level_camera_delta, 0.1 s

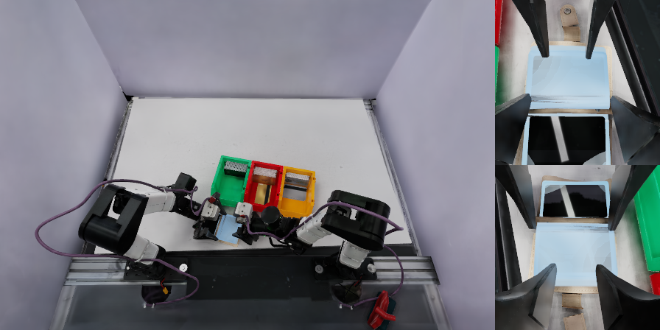R -32 926 302, -88 42 23, 25 0 97, 43. L -92 929 313, 86 45 -22, -24 -2 -97, 89. Camera 957, 0 86 52, 100 -1 0

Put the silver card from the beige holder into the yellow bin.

R503497500501501504501 L499495504502499499501
